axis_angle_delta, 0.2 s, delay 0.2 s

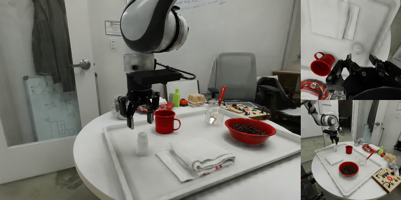R 570 301 107, 0 0 -100, -14 99 0, 64. Camera 128 500 311, 85 -46 -25, -47 -88 -1

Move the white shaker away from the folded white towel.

position: -0.4 -0.2 -4.7; rotation: 0.77 0.58 0.25 0.1
